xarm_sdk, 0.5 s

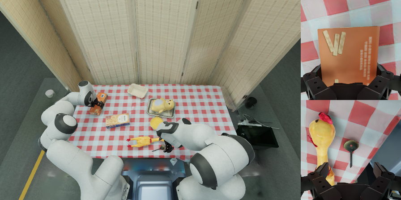R 270 -63 71, -16 39 -91, -93 -37 0, 85. L 609 516 29, 0 -1 -100, 15 99 -1, 85. Camera -83 10 1198, 56 2 -83, 4 -100 0
right.set_servo_cartesian([270.0, -62.8, 70.7, 179.9, 25.0, -68.3])
right.set_gripper_position(848)
left.set_servo_cartesian([608.8, 515.7, 28.7, -179.4, 0.1, 171.5])
left.set_gripper_position(849)

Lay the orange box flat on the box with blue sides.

right.set_servo_cartesian([269.8, -63.1, 71.6, 180.0, 25.0, -68.3])
right.set_gripper_position(850)
left.set_servo_cartesian([607.5, 516.4, 31.9, -179.7, -0.1, 171.1])
left.set_gripper_position(450)
